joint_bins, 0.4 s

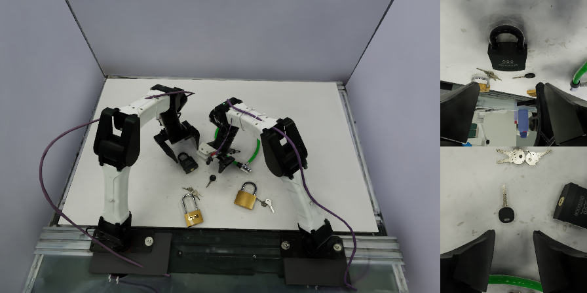R joints 38 135 110 -80 -42 -113, 267 19 51, -56 42 -71, 56 83 4, 49. L joints -20 123 97 -73 13 -56, 312 128 68, -22 -15 -96, 61 -79 -2, 89. Camera -188 -23 925, 53 2 -85, 3 -100 -1

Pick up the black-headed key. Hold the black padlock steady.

129 129 129 128 127 127 138 128 128 128 128 128 128 255
